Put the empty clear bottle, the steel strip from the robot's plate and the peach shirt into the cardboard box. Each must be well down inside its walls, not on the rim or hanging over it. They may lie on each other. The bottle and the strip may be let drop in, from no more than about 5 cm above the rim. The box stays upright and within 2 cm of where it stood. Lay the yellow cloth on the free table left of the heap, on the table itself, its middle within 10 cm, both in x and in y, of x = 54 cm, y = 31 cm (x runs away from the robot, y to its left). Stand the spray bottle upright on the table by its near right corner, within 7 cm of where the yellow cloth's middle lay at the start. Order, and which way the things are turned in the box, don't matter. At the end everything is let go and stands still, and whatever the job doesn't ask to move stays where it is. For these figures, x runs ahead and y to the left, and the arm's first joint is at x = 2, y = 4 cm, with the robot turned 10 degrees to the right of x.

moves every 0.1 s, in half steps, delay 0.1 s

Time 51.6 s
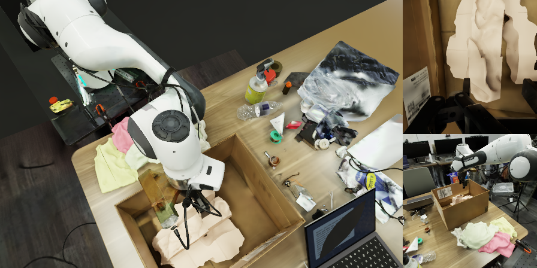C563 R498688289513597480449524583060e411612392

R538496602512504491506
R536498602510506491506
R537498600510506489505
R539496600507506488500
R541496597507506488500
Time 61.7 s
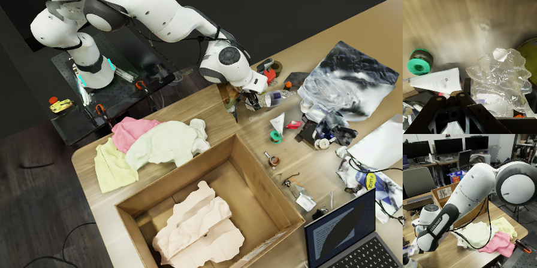C563 R558735409542590509473503596059e436616418

R466468511505502505490
R468482514505502505490
R470484514505502505490
R474480513505502505490
R478478510505502503490
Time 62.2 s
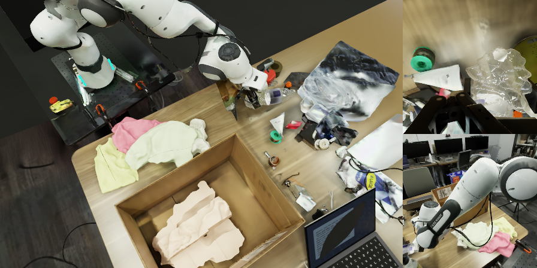C563 R556732409541591510473502596059e434613418

R483480506
R488486503
R494496501
hold
R504506501
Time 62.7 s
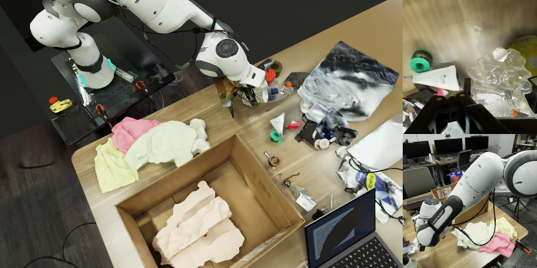C563 R553728410540591511474500597059e431609418

R506506499
R508504498
R508504498
R508504498
R508504498
R508504498
R508502498
R508502498
R508500498
R508500498
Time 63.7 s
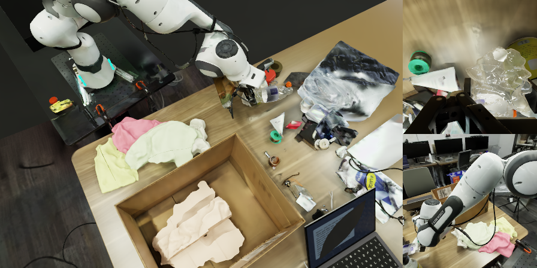C563 R553729410540591511474500597059e431609418

R506500499
hold
hold
hold
hold
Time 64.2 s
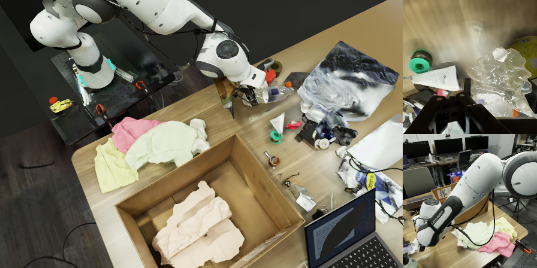C563 R554729410540591511474500597059e432610418

hold
R495474487500510500490
R491450473500518500490
R486426460500526500490
R478410452499532502490
R470404452499534502490
R460404456500534506490
R453408460502532508490
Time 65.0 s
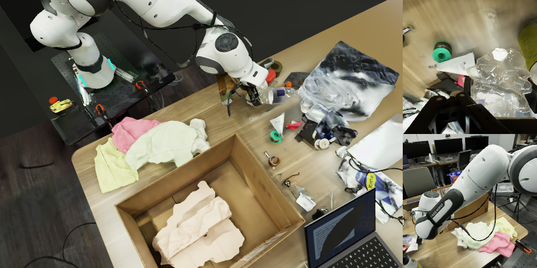C563 R556717402545589505488501599058e428605420

R449410461502532508490
R447412460502534508490
R446416458502536508490
R445422452502536508490
R444426448500536508490
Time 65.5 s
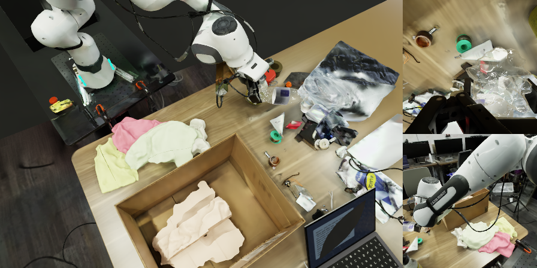C563 R553701393545589498506499600058e422598425

R442432440500536508490
R440438434500538508490
R441446428500538508490
R442454424498538509490
R443462419498538509490
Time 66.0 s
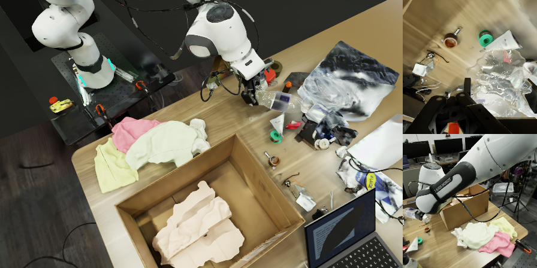C563 R548688381543589489527498596058e417594427

R446468416500538508490
R448476414500536508490
R451480411500536506490
R451488409500534506490
R453492409500534506490
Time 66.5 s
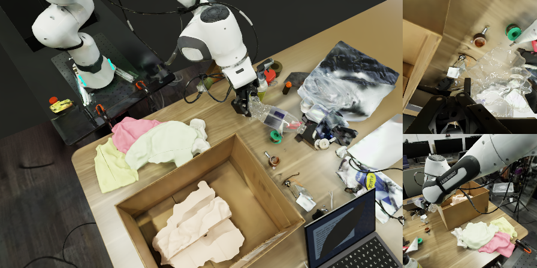C563 R542683365540590481546498589058e415592427

R452498407500534508490
R456500404500534508490
R457502403498534507490
R461504400498534507490
R461506400500534506490
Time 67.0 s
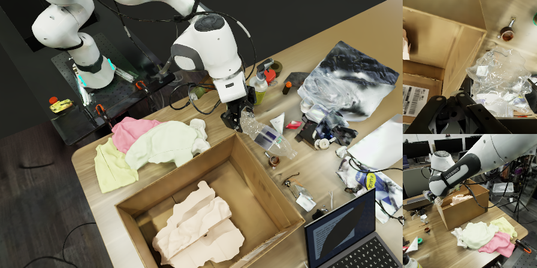C563 R535682349535590475562498578058e415593424

R461506400500534506490
R460508399500534506490
R461512400500534508490
R462526404500534508490
R465538410500532506490
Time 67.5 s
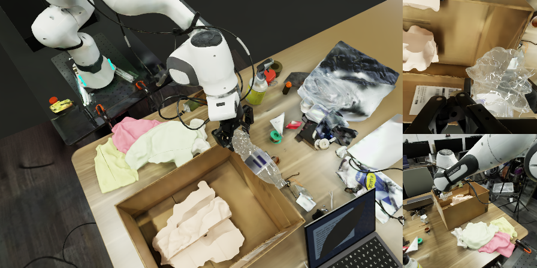C563 R529683332530590469575497566058e417596420

R473534434498524507490
R477542450498518507490
R483544463498514507490
R484544467497512505490
R484536469497510503490
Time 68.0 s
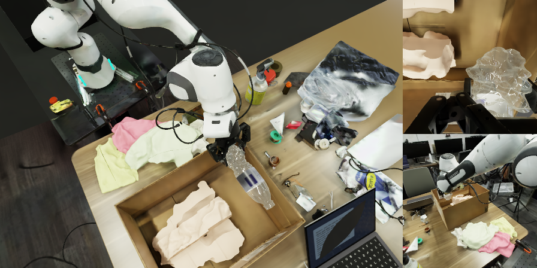C563 R526690323525591467582498557059e421600417

R487530472497508503490
R488526476497508503490
R489522482496508501490
R490520484496506501490
R490520484496506501490
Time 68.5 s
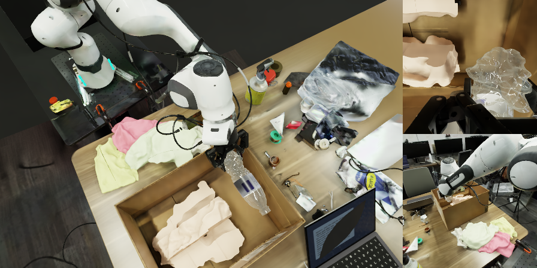C563 R525696321524591467583498556059e423603415

R488522484496506501490
R486522485496506501490
R486516487496506501490
R487510489497506503525
R485506491497506503525
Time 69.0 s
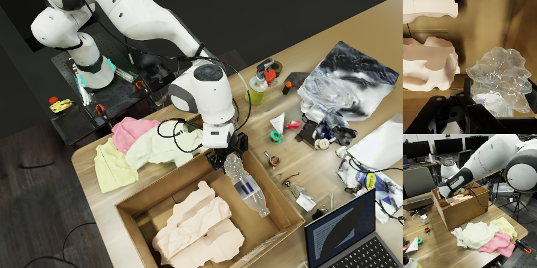C563 R525699320524591467583499556059e424604414

R487502491497506503525
R487500491497504503518
R487502491497504503509
R487502491
R490502494
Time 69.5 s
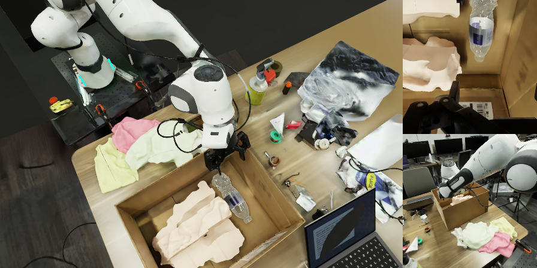C563 R525700320523591466584499555084e424604414

R493502498
R496502501
R497502503
R497502503
hold
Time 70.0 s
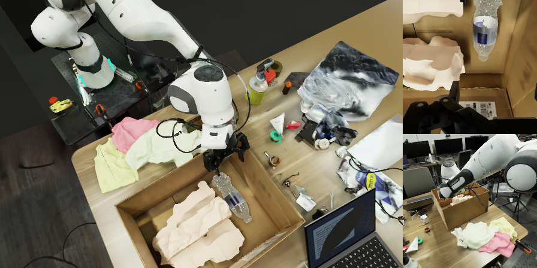C563 R524700319522591465584500554084e424604414

hold
hold
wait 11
R489474505
R479450507
R458434513502500501500
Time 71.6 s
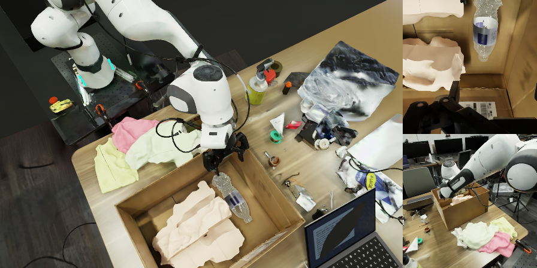C563 R523699319522591465584500554084e423603415

R438428517
R417440525508500506500
R406456529510500508500
R397474534511500510494
R395488534511500510494
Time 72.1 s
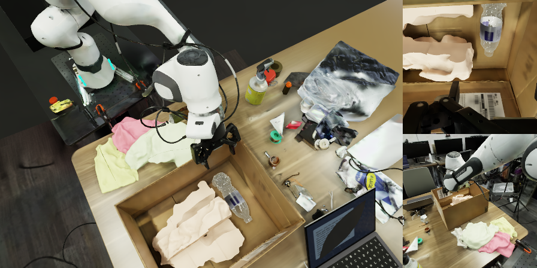C563 R514687321523591465585499552083e414595418

R393498535511500510493
R395500534513500509500
R395500534513498509495
R397498534513498509500
R397496534512498507495
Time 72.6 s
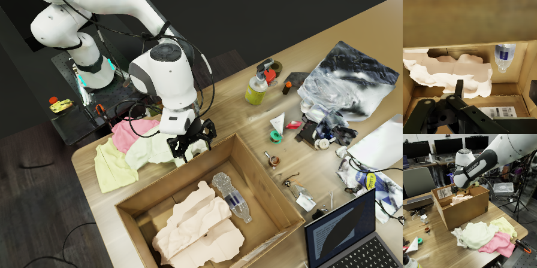C563 R496687325518594470586499551073e404588423

R399494533512500507500
R399496531512500507500
R401496531510500508500
R401500531510498508495
R400502529510498508495
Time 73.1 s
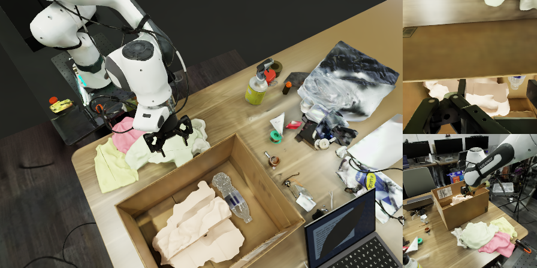C563 R478688330515596475587499550069e393584427

R402506528510498506494
R401508526510500506500
R403512524510500508500
R405514524510500508500
R409518523510500508500
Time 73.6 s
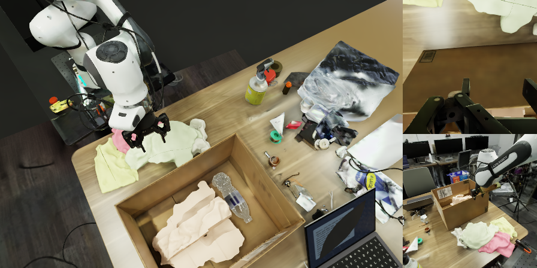C563 R461692335512597481587499549062e384581431

R410522520510500506500
R412526520510500506500
R412528518510498506500
R415530515510498506500
R417532512510500506500
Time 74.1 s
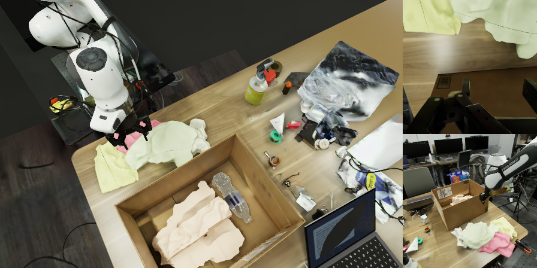C563 R444699340508599487588499548062e378580434

R420536510508500506500
R421538507507500504500
R425542506507500504500
R426542502505500503500
R432546498505500503500
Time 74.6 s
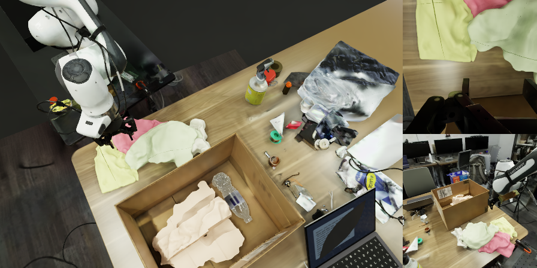C563 R431707344504600493588500547062e375580434

R433550496505500503500
R438558493
R442564490503502503500
R450574488
R455580484503502503500
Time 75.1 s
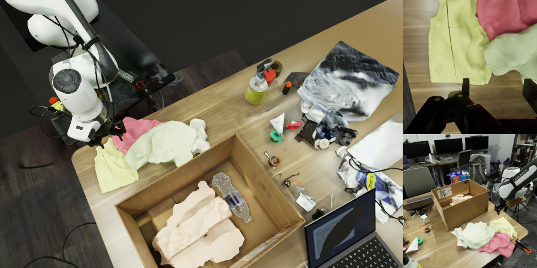C563 R417719349501600498588500547062e375580432

R462586481
R468588477502502501500
R477564473
R485560471
R490554469
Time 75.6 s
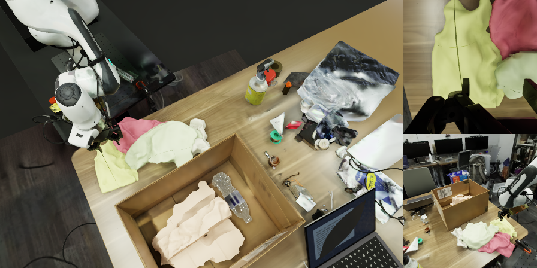C563 R410733351500600500589500547062e383583424

R496552468
R497544470
R499540469
R502534468
R504528466
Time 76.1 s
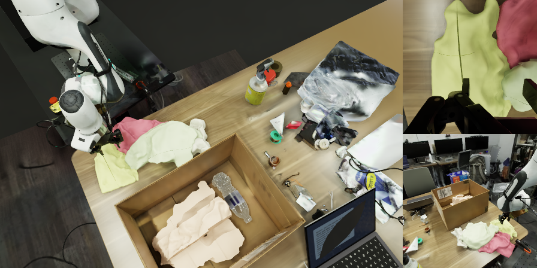C563 R408742352500600500589500546062e389585418

R506526466
R507524463
R507524463
R507526463
R506520466
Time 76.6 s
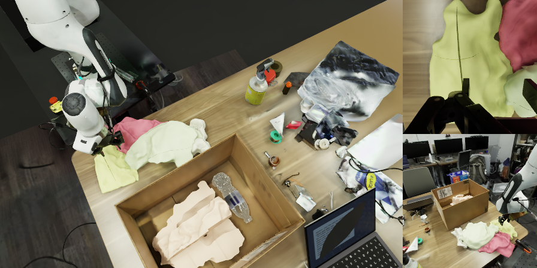C563 R408745352500600500589500547062e392587415

R506516466
R508510465
R508506465
R508504467
R508504467
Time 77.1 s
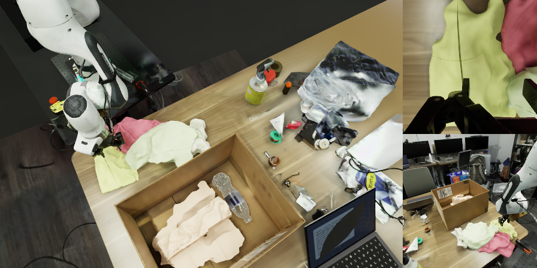C563 R408747352499600500588500547062e393588414

R507506471
R503506481
R502506491
hold
hold
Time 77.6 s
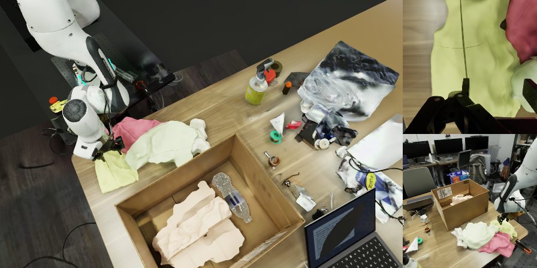C563 R409748347500600499589500546062e395590411

R501496504
R501496504
R501496504
R501496504
R501496504
R501496504
R501496504
R501496504
R500518500502492500500
R497542497502484500500
R497556495502484501500
R493566487500488502500
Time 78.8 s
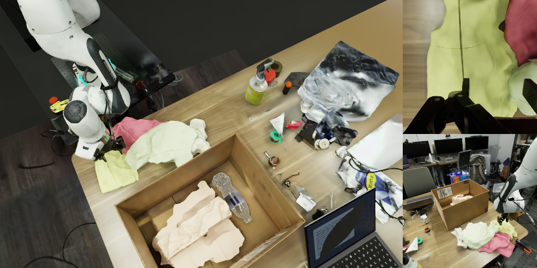C563 R410749348501600500587499550062e395591410

R494568485499492504500
R496568484499496502500
R497564486
R497560486
R497546486499498502460
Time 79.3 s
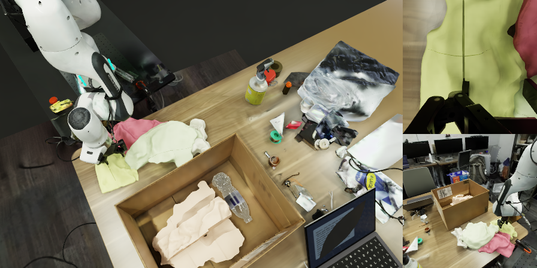C563 R409758348501600501585499553062e397596402

R499534486499498502460
R499522488499500502460
R501516489497500503460
R500514490497500503460
R500514492499500502461
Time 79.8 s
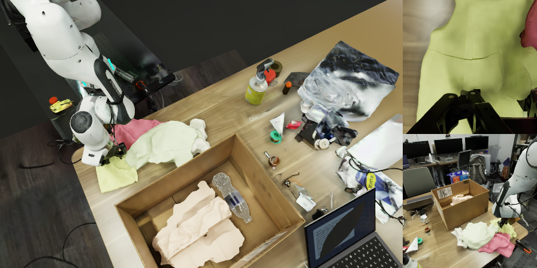C563 R409761347501600501585499553038e398599399

R499514496499500502464
R499514496500500502464
R500514498500500502464
R500514498
R498514500
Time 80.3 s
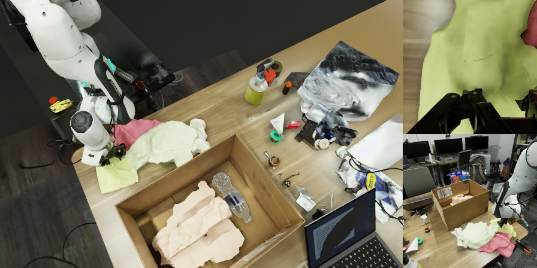C563 R409761346500600500584500553036e398599399

R498514500
R498514500
R496500499
R493486498
R488470495
R486452495
R487438497
R488424501
R491410506
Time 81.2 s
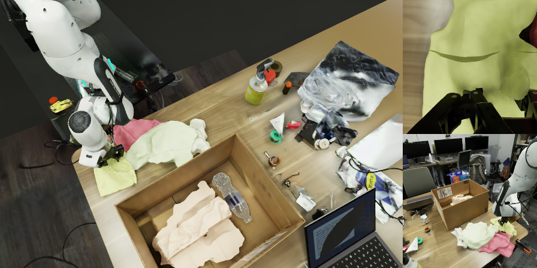C563 R407759344499600498584502554035e399597401

R493402512
R495394520
R494390526
R495388530
R494386532
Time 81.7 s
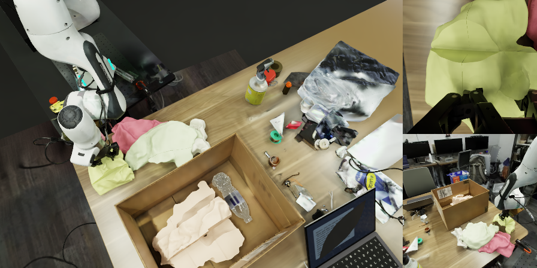C563 R406745340499600498584502554035e394590411

R492388535
R490388533
R490416533
R490444533
R490470533
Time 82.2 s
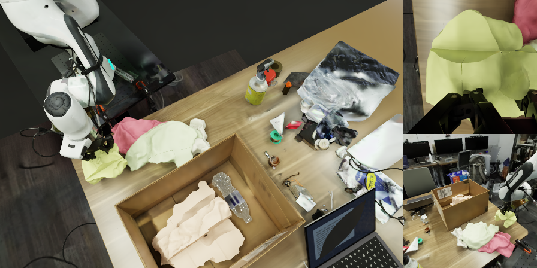C563 R407729340500600499584501554035e383583422

R489484532
R491488523
R497488511
R499490504
R500494500
